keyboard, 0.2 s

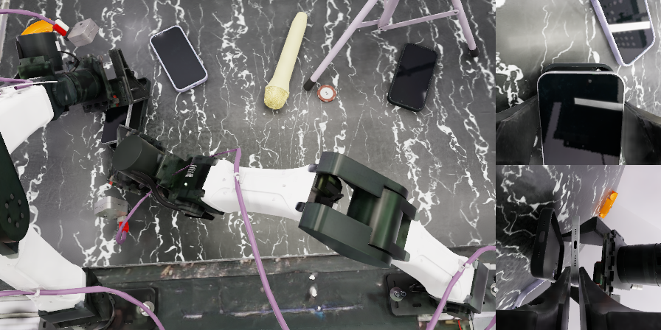R -239 727 302, -71 53 46, -58 -81 5, 8. L -247 761 404, 44 69 57, 87 -49 -8, 75. Camera 798, -1 95 32, 100 1 0

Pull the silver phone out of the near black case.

R> x8 L> x41
